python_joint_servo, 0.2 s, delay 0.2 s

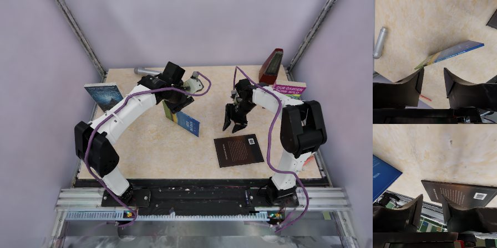R joints 15 108 77 -53 -19 21, 303 -155 69, -3 34 -94, -11 -93 -34, 44. L joints -34 99 93 -51 0 30, 358 87 201, 43 -30 -85, -84 -48 -25, 48. Camera -108 20 863, 48 3 -87, 0 -100 -4
right.servo_j([0.260, 1.892, 1.339, -0.929, -0.334, 0.375])
right.gripper.move(0.044)
left.servo_j([-0.601, 1.734, 1.625, -0.895, 0.004, 0.523])
left.gripper.move(0.048)

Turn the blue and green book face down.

right.servo_j([0.265, 1.688, 1.135, -0.968, -0.231, 0.212])
right.gripper.move(0.045)
left.servo_j([-0.651, 1.679, 1.543, -0.857, -0.029, 1.045])
left.gripper.move(0.056)
